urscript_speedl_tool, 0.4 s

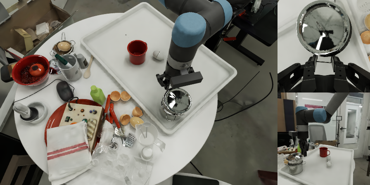R 121 616 346, 0 100 0, -97 1 -23, 32. Camera 739, -1 89 45, 100 1 0

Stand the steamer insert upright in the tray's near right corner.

speedl(in_tool([-0.236, -0.012, -0.067, 0.01, 0.00, 0.13]), a=5)
rq_move(255)
